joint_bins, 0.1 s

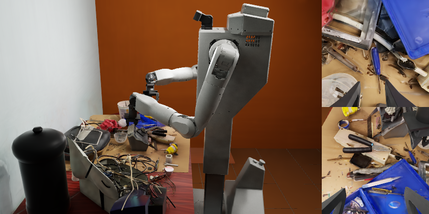R joints -13 -54 28 101 -14 -6 77, 463 -206 184, -15 75 -64, 98 19 0, 75. L joints 18 3 -32 -86 -76 48 87, 563 -27 73, 17 -11 -98, -95 -29 -13, 31. Camera 90 1793 901, 14 -93 -34, -99 -15 0

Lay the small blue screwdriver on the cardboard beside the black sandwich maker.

128 128 128 128 128 128 128 216 127 127 128 129 129 128 126 85
